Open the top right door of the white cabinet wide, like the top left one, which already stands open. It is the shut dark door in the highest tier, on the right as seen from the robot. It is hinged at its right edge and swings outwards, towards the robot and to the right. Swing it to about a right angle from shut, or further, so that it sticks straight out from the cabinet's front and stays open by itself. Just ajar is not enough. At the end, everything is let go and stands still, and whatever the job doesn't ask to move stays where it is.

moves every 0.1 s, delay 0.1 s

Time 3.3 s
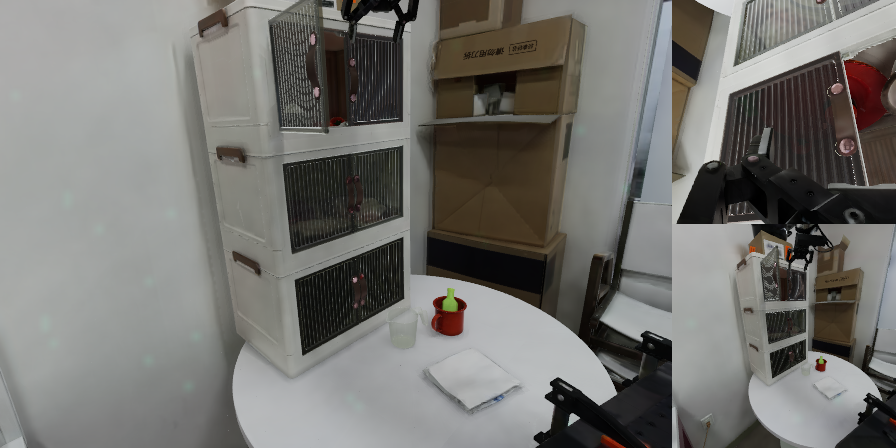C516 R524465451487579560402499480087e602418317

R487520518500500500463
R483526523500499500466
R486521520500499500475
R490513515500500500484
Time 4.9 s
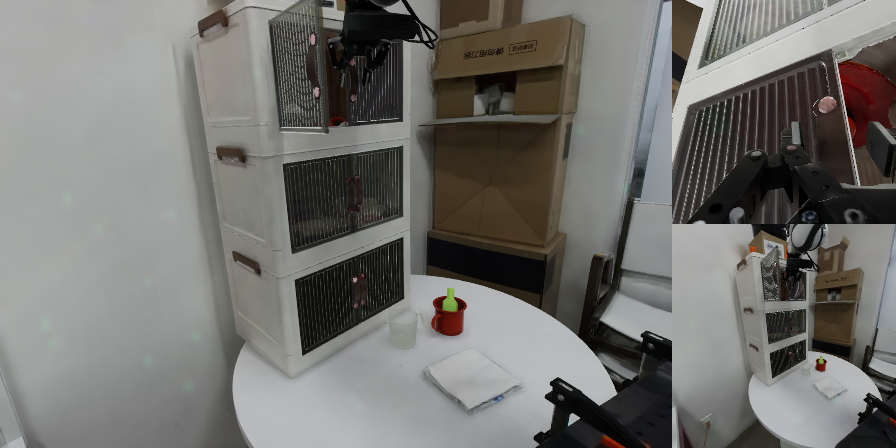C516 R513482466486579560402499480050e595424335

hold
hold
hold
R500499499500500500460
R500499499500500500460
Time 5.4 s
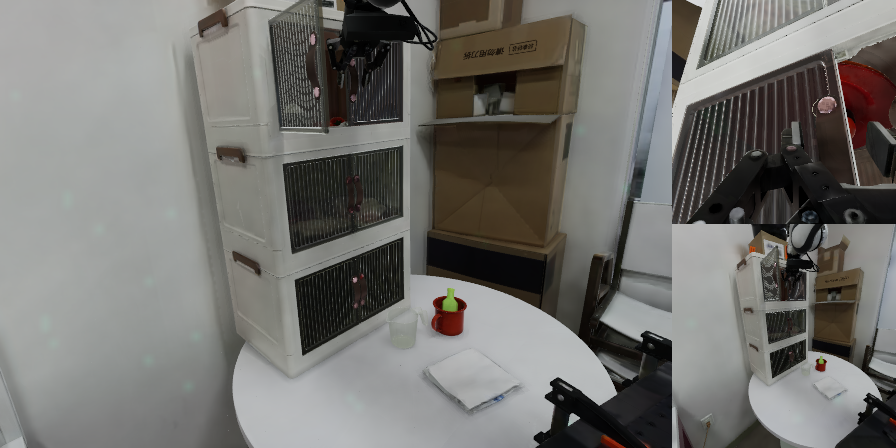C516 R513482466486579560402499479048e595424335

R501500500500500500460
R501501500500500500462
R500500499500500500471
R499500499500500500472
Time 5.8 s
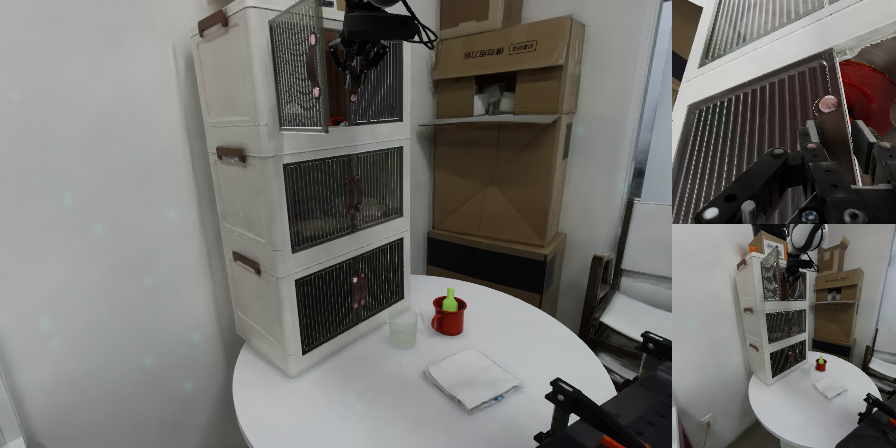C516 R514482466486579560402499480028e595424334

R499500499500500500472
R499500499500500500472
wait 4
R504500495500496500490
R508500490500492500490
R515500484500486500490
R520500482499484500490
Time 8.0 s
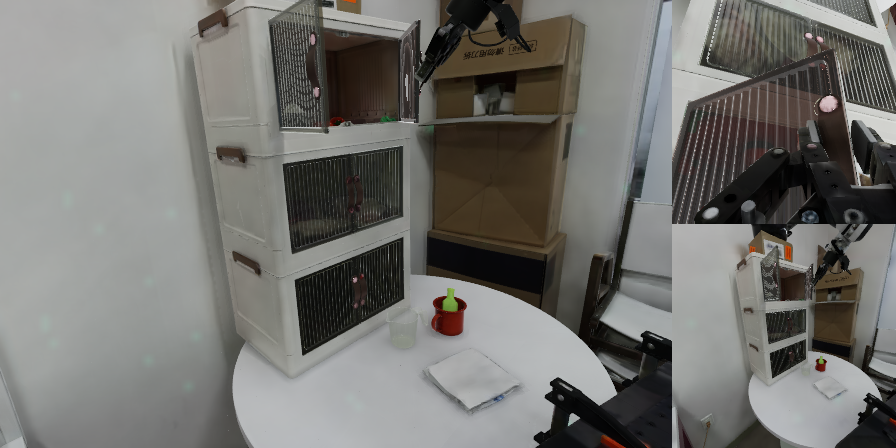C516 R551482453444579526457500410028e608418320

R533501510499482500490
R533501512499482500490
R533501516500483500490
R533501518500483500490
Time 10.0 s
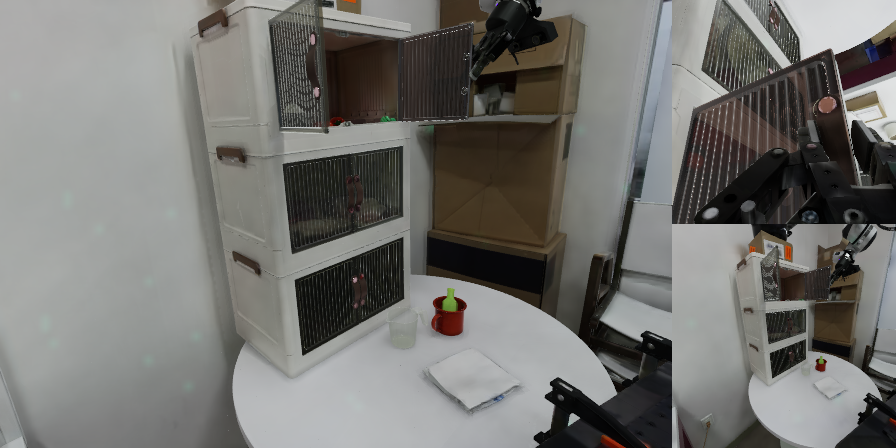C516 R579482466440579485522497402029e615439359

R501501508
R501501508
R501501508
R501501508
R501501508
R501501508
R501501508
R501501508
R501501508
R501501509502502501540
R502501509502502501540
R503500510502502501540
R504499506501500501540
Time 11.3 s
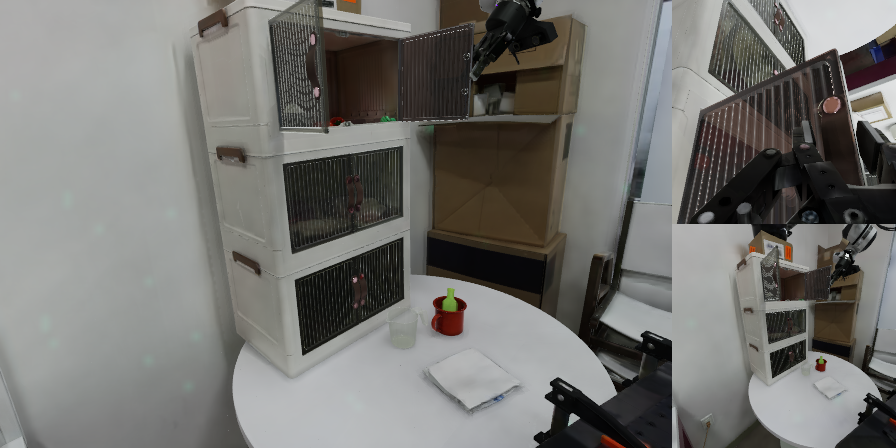C516 R579483468440579487520499402040e615439360

R513495507501499500540
R519491509500499500534
R529490507500500500525
R532492503500500500516
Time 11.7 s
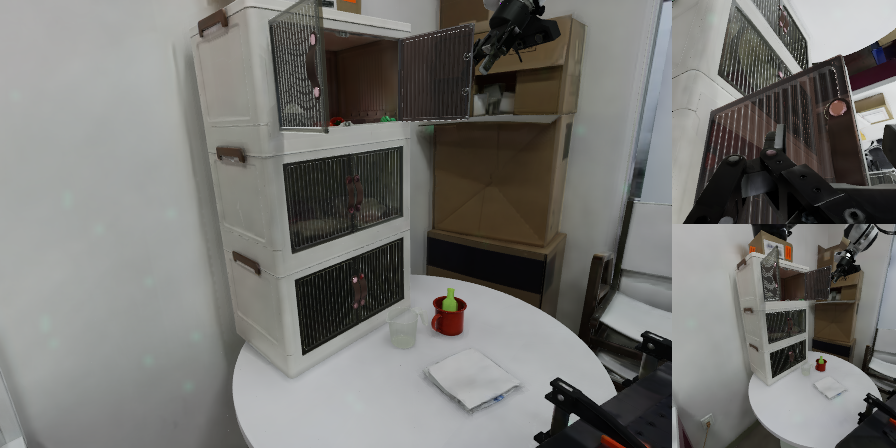C516 R585481471440579487520499402079e617443363

R526493500500500501508
R519495497
R515498496
R516498494
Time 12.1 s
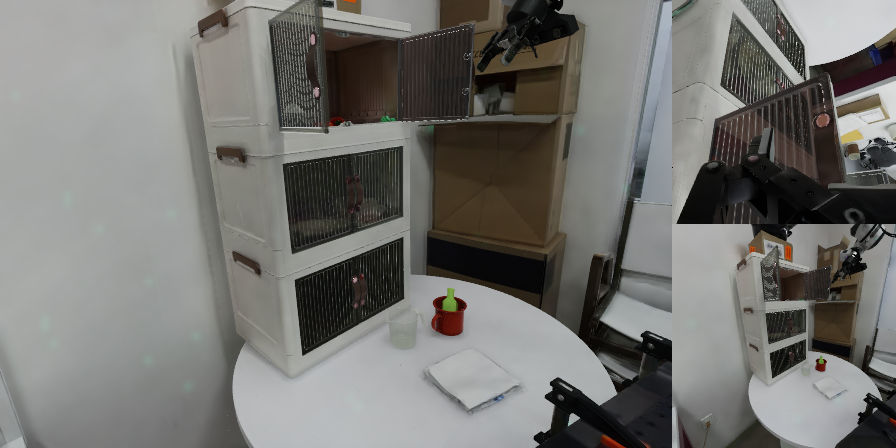C516 R593479470439578487520499402087e621445365

R515496494
R512498496
R509500497
R510499497
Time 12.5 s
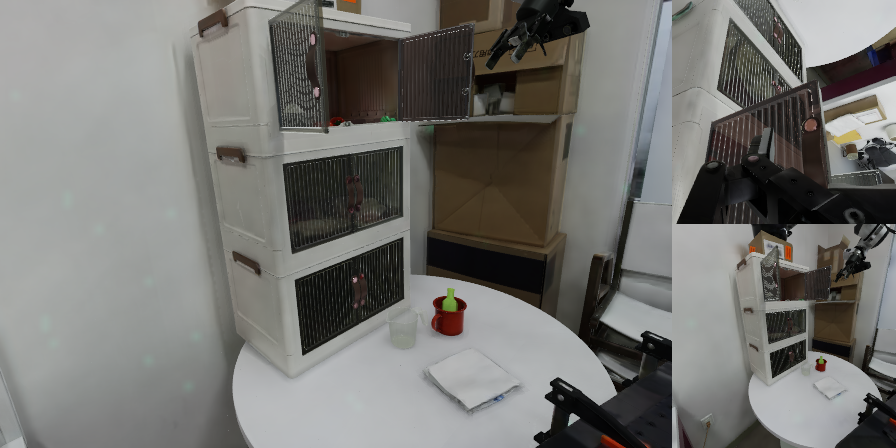C516 R597478469439578487520499402087e622444363

R510498496
R511498496
R508499497
R505500499
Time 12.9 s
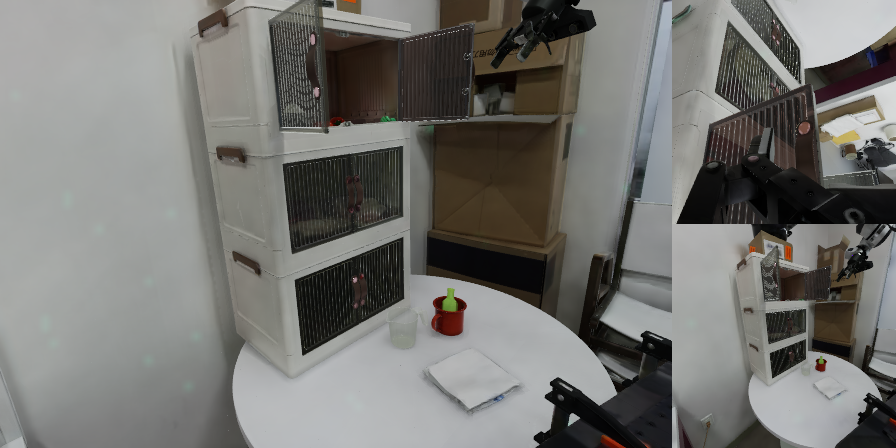C516 R599478468439578487520499402087e623443363

R503500499
R503500499
R503500499
R503499500
R503499500
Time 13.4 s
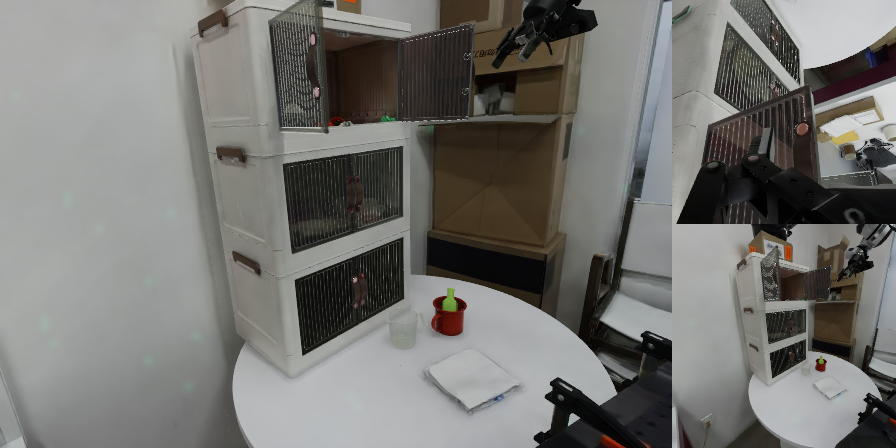C516 R600478467439578487520499402087e623443362

hold
hold
hold
hold
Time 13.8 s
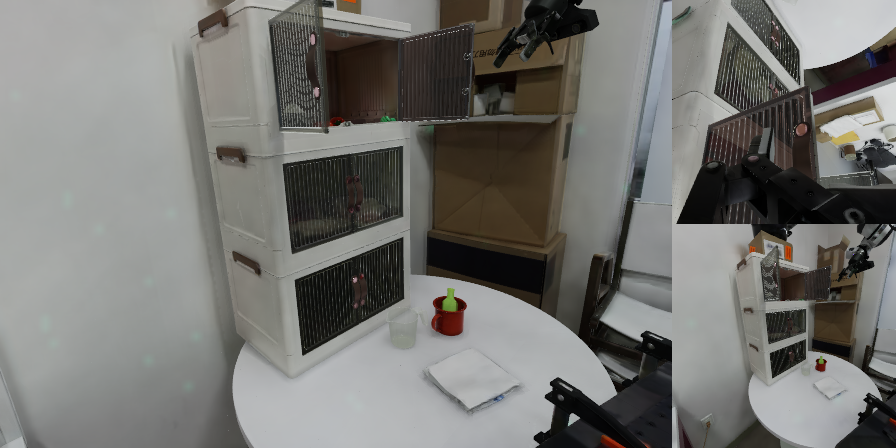C516 R601477467439578487520499402087e623443362

hold
hold
hold
hold
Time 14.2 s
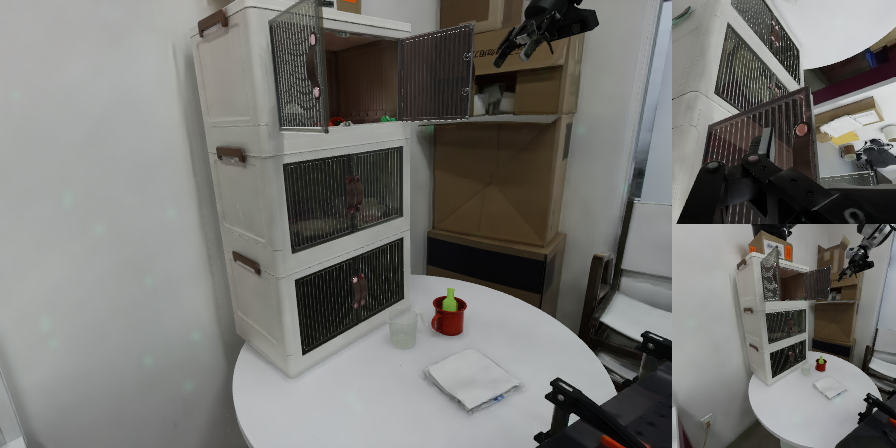C516 R601477467439578487520499402087e623443362

hold
hold
hold
hold
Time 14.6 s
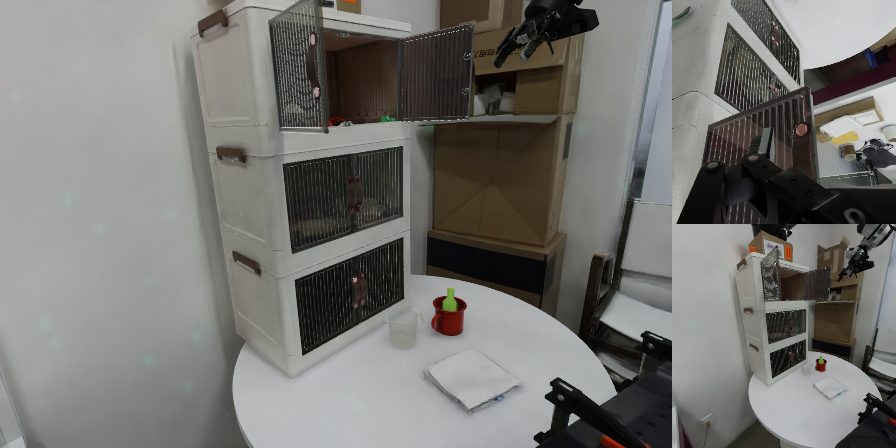C516 R601477467439578487520499402087e623443362

hold
hold
hold
hold
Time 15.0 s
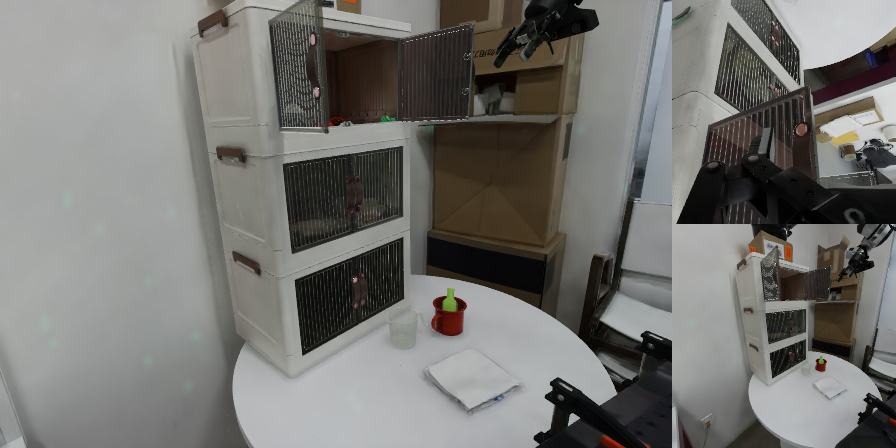C516 R601477467439578487520499402087e623443362

done
